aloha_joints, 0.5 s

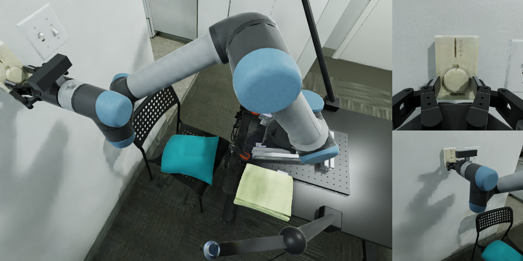R joints -154 -51 80 -209 -116 0, 736 392 473, 100 1 0, 1 -100 0, 49. Camera 177 589 849, 20 -49 -85, -93 -38 0
[-2.683, -0.890, 1.391, -3.644, -2.020, 0.000, 0.58]

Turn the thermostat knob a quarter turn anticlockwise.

[-2.683, -0.889, 1.391, -3.642, -2.019, 0.000, 0.45]
